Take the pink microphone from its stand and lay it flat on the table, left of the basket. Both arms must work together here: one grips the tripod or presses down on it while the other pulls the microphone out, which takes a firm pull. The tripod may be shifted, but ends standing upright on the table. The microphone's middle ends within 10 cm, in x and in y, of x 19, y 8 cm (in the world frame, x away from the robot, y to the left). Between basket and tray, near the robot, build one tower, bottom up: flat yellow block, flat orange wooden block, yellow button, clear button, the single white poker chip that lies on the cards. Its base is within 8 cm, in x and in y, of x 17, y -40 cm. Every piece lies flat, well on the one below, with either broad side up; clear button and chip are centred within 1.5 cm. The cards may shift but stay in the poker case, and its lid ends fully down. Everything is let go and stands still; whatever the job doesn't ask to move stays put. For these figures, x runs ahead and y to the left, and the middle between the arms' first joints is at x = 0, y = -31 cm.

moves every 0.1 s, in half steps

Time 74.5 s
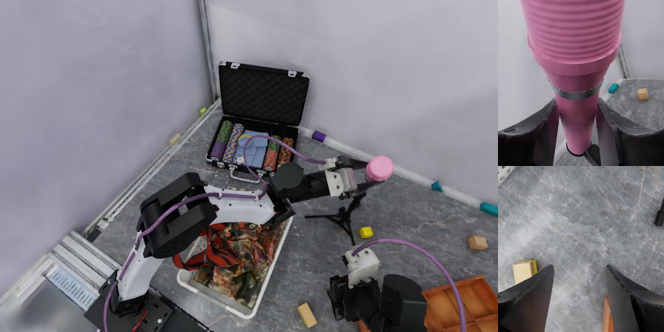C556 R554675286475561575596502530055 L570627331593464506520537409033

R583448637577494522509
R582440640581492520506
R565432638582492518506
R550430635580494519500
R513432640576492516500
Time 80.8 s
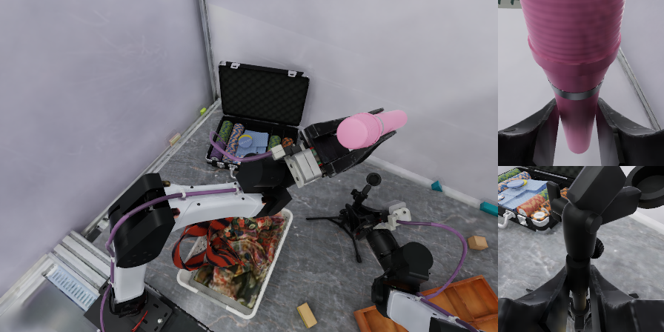C556 R565666332469496595595500531018 L551582322566425495541541419033

R454844351361498538490 L628748551470506572490
R454844351361498538490 L594684539476504555490
R454844351360498537490 L568636530482502540490
R454844351360498537490 L551606524485502530490
R454844351361498538490 L537582520488500523490
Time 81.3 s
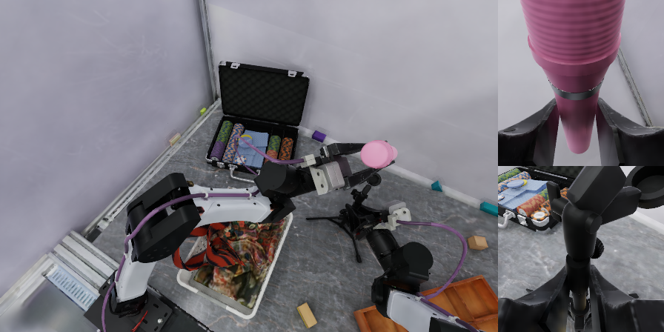C556 R565666332469496595595500531018 L563604326581442499530542414033

R454844351360498537490 L524554514491500517490
R454844351361498538490 L509524508495500507490
R457822361369498536490 L477494504492496507490
R459802369377498534490 L453482502488492507490
R465764386392498529490 L405468504479484516490
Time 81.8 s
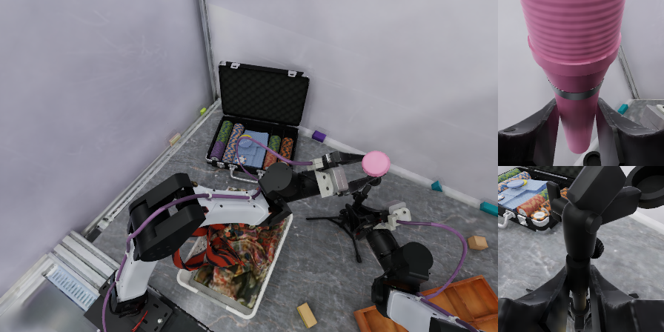C556 R565666332469496595595500531018 L563617328589455505524539411033

R470724404408500525490 L364426504474478515490
R474688423424500520490 L327402507470472515490
R481644442442500515490 L311404512464468518490
R486610460456500511490 L314456517458466527490
R490578478470500508490 L325510520450466538490
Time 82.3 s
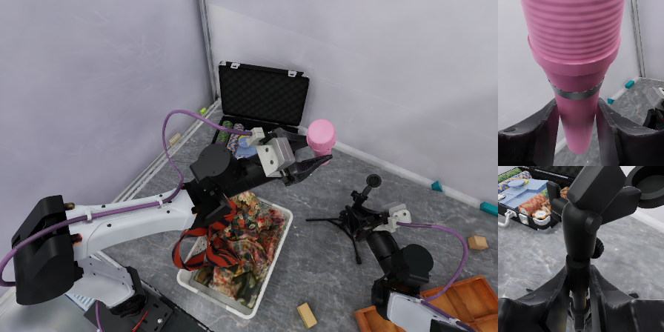C556 R565666331469496595595501531018 L530601329591468526536529411033

R495554491481500506490 L336556523445468545490
R497528502490500503490 L338580524441468550490
R500516507494500501490 L335586518440468548490
R502500515500500500490 L331584511440470548490
R501502513 L332576504442472547490
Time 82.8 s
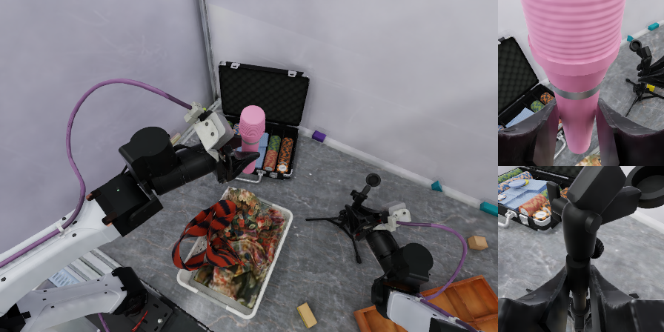C556 R565666332469496595595501531018 L496611336585506553552514416033

R502502511 L332562497443474545490
R501502506 L335546489445478541490
R501502506 L337542481447482540490
R500502504498502501534 L339546477449484541490
R501502506498502501534 L344550474449488541490
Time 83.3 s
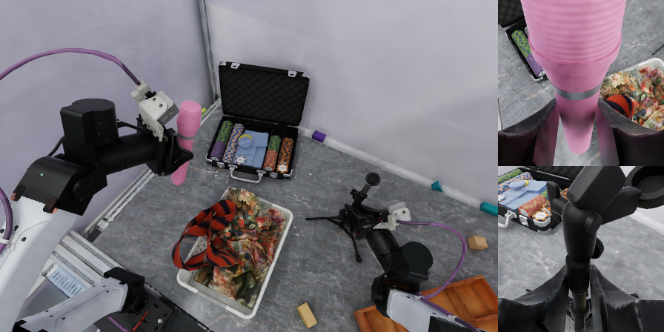C556 R565666332468496595595501532034 L459620341562545564571502430033

R502502503498502501531 L360570472446494543490
R501504502 L372582470444498544490
R500506500 L399596465445504545490
R500504500 L417604467446508547490
R506502478 L439614470450510549490
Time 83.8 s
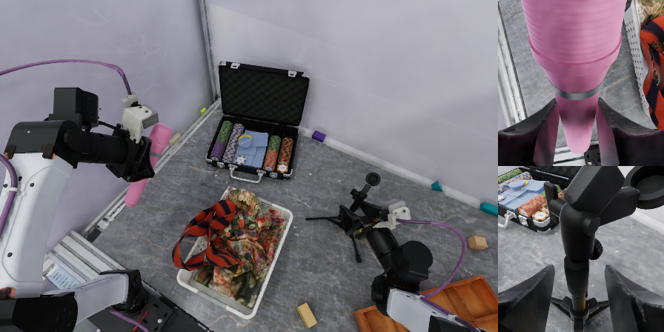C556 R565666333468496595595501532050 L436639338540580544577496436033

R514498455 L449624476451508551490
R529492410497504499500 L466640478450508554490
R544476371 L476648479449510555490
R566436349501512495500 L480648486456508548490
R574412347501516490500 L480646498467504542490
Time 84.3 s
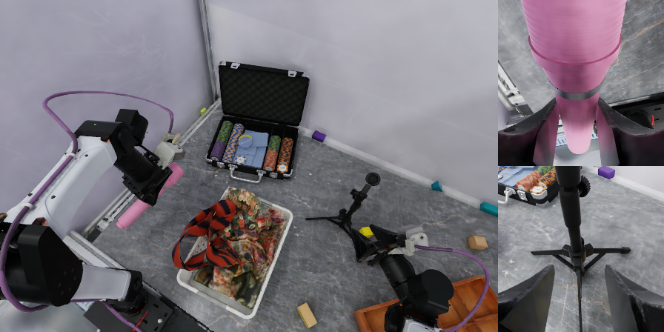C556 R573668315475503597597506525050 L431667332515599507573494432033

R570418349493518488500 L482630505483498531490
R565444352482518489500 L490616515496498521490
R556480364473516493500 L498588520507498512490
R546512375466514497500 L502570524510498506490
R528532396466510501500 L504540523511498503490
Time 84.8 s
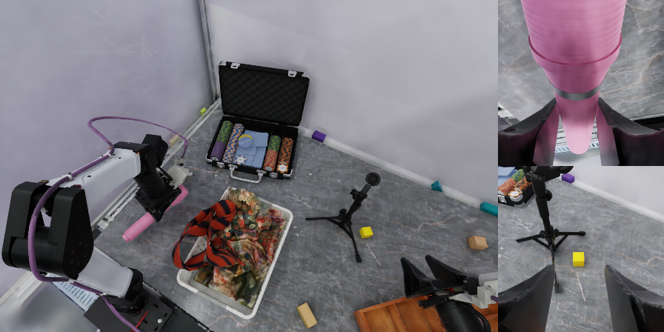C556 R588650291491507599600499509050 L428688331503600499573497432033

R516540412470506504500 L506520519510498501490
R501542442477500504500 L506506515507500500490
R492536463483496503500 L505502509
R488528479491494501500 L506500503
R488518484495494499500 L504500500
